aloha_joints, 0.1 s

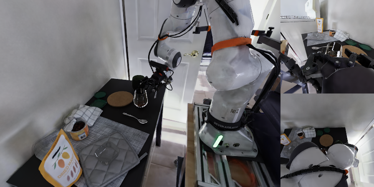R joints -44 31 -12 -127 63 94 18, 395 -189 104, 47 82 -32, 87 -50 -1, 85. Camera 182 498 547, 27 -80 -54, -95 -30 -3
[-0.767, 0.533, -0.207, -2.224, 1.106, 1.637, 0.315, 1.00]

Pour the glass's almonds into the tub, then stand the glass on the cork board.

[-0.751, 0.539, -0.186, -2.241, 1.150, 1.663, 0.293, 1.00]
